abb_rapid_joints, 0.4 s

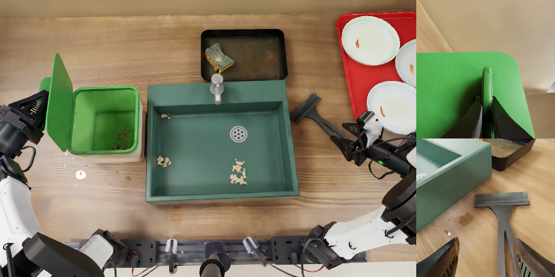R joints -47 106 52 -37 -61 -87, 304 -353 78, 63 61 -48, 67 -74 -7, 52. L joints 46 75 45 6 72 -56, 329 360 285, 88 -46 -11, 2 -20 98, 9. Camera 30 4 900, 31 1 -95, -2 -100 -1
T_ROB_R: MoveAbsJ [-47.0,106.5,52.3,-37.0,-61.5,-86.8], vmax, fine, tool0;
T_ROB_R: g_MoveTo 52.1;
T_ROB_L: MoveAbsJ [46.1,74.8,45.0,5.7,72.2,-55.6], vmax, fine, tool0;
T_ROB_L: g_MoveTo 9.0;

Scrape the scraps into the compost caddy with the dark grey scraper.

T_ROB_R: MoveAbsJ [-48.3,112.9,55.0,-34.7,-66.9,-95.2], vmax, fine, tool0;
T_ROB_R: g_MoveTo 56.6;
T_ROB_L: g_MoveTo 0.0;
